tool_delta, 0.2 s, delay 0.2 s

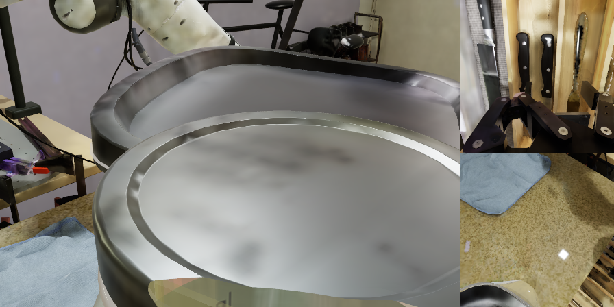R 109 627 1021, -14 98 16, 70 22 -68, 70. Camera 530, 0 42 91, 100 0 0

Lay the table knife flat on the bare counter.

R499534478475498500456
